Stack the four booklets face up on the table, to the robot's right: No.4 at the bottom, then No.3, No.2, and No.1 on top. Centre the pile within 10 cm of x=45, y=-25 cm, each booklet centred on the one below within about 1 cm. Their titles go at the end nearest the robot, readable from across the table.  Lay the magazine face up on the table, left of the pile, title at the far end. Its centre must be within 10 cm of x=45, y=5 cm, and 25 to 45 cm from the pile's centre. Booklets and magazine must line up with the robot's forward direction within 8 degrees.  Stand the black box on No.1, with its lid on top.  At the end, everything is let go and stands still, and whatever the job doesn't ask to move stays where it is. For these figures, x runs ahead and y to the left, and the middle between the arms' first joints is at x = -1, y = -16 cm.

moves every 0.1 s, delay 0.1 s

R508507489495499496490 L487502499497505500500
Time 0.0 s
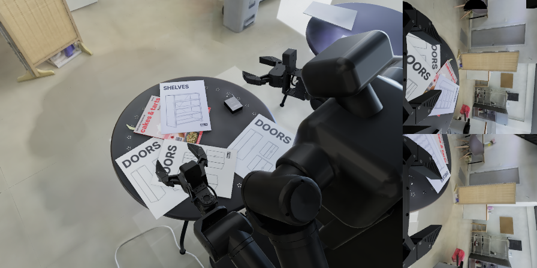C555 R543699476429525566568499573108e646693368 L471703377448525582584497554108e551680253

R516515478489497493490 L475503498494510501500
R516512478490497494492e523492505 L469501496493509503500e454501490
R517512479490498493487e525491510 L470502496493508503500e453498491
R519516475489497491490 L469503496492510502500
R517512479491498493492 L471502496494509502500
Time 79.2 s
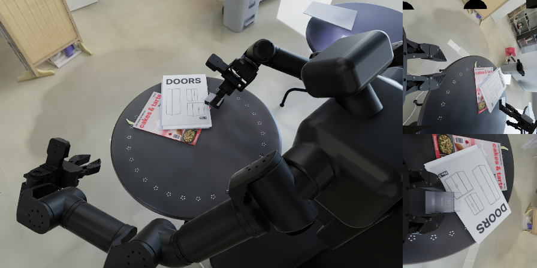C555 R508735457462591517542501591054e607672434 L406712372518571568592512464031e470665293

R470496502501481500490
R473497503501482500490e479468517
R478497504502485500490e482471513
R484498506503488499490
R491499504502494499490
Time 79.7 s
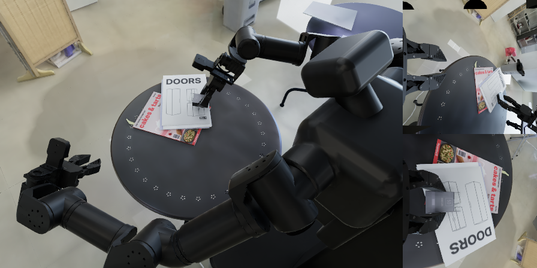C555 R496734457458590506515501599054e599661441 L406712372518571568592512464031e470665293

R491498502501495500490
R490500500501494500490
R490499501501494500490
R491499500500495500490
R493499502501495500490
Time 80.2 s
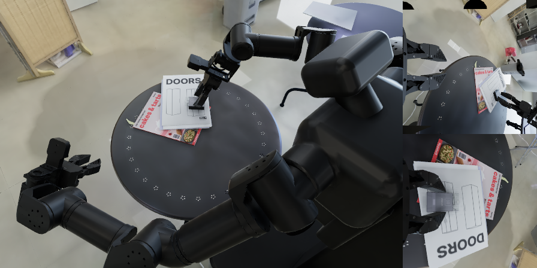C555 R491734458458591501504501600053e594655442 L406712372518571568592512464032e470665293

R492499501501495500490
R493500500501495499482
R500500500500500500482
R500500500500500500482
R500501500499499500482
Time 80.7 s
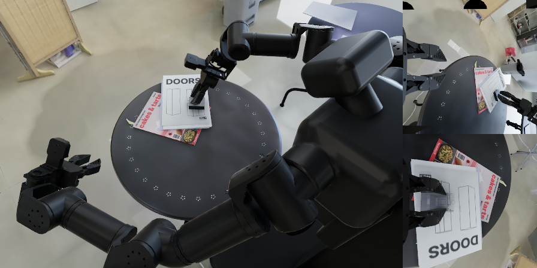C555 R488733458457590499499501600030e592653442 L406712372518571568592512464032e470665293

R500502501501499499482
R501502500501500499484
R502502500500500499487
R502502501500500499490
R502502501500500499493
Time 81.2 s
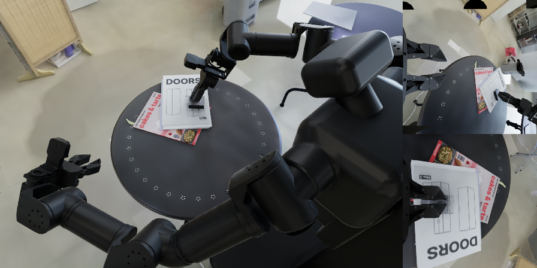C555 R488733458457590499499501600003e592653442 L406712372518571568592512464032e470665293

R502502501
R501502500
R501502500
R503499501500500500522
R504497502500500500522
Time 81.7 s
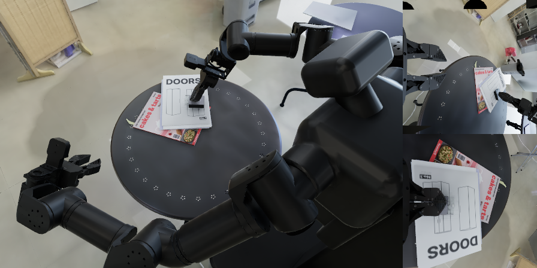C555 R488733458457590499498500600003e592653442 L406712372518571568592512464032e470665293

R504498502500501500540
R502498500500502500530
R502498500500502500540
R501498501500502500529
R500499502500502501537
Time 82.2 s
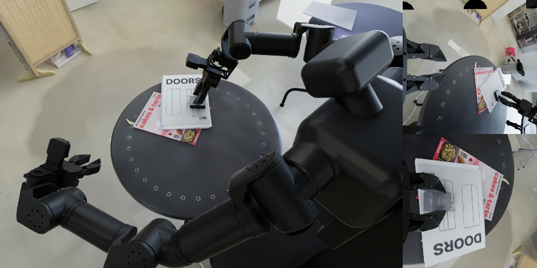C555 R491733460459591502501499600059e593653442 L406712372518571568592512464032e470665293

R500500501500503501526
R499504500499502501516
R497506498499500501506
R497507499
R497506497
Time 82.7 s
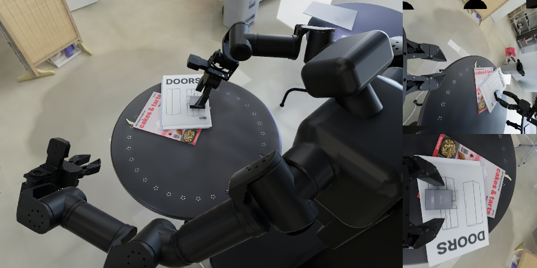C555 R492736460459591503504499600084e594655442 L406712372518571568592512464032e470665293

R497505498
R497505498
R497505498
R497503498
R496500498499500501491
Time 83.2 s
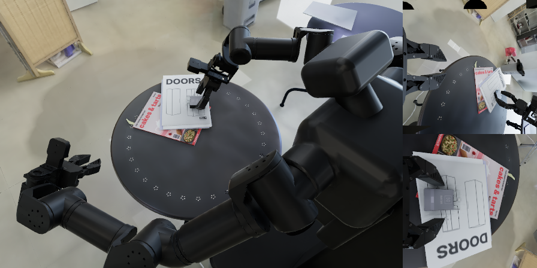C555 R492740460460591503504499600084e594656441 L406712372518571568592512464032e470665293

R496498499499500501491
R496497499500500501482
R496497499500500501482
R496497498500499501482
R497498499500499501482
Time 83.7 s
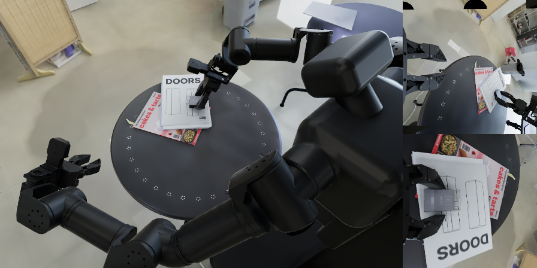C555 R491740460459591502504499600062e593656441 L406712372518571568592512464032e470665293

R499499500500500500482
R500500501500500500482
R501501501500500500482
R501501501500500500491
R501501500500500500491
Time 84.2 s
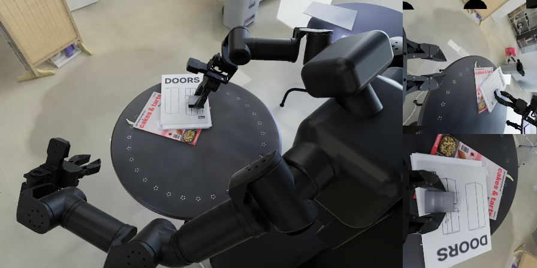C555 R491739460459591502503499600054e593656441 L406712372518571568592512464032e470665293

R501501500500500500491
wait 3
R497496499
R494491498
R485493496
R477495495
